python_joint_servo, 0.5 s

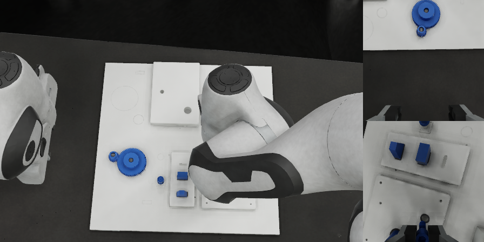R joints -14 32 30 -129 -28 145 -23, 463 -84 50, -16 -4 -99, 95 28 -16, 11. L joints 24 13 -21 -143 11 155 127, 466 261 118, -1 0 -100, -100 -2 1, 48. Camera 147 -15 1021, 38 2 -92, 5 -100 0
right.servo_j([-0.243, 0.560, 0.528, -2.259, -0.493, 2.528, -0.393])
right.gripper.move(0.011)
left.servo_j([0.416, 0.231, -0.369, -2.503, 0.195, 2.708, 2.224])
left.gripper.move(0.048)

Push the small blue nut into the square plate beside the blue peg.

right.servo_j([-0.236, 0.567, 0.526, -2.256, -0.499, 2.526, -0.380])
right.gripper.move(0.000)
left.gripper.move(0.050)
